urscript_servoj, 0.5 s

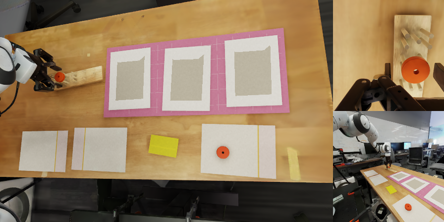R joints 33 57 -4 -68 3 124 111, 652 387 59, 0 0 -100, 99 15 0, 57. Camera 425 -196 706, 15 26 -95, 2 -96 -26
servoj([0.5776, 0.9870, -0.0620, -1.1888, 0.0482, 2.1652, 1.9294])
rq_move(82)

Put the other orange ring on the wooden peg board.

servoj([0.5802, 0.9925, -0.0666, -1.1741, 0.0432, 2.1609, 1.9331])
rq_move(84)
